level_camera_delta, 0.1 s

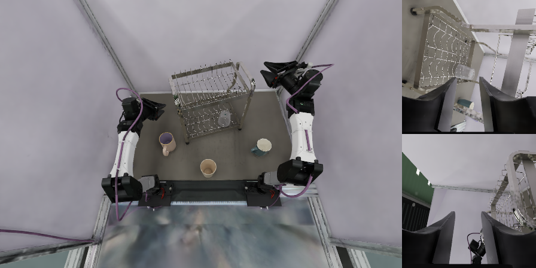R 267 465 582, -46 -9 88, 0 100 10, 42. L -229 660 530, 32 44 84, 38 -87 31, 37. Camera 965, -3 87 49, 100 3 0

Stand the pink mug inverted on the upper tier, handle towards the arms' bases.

R474501475500511505507 L495510483499507514499
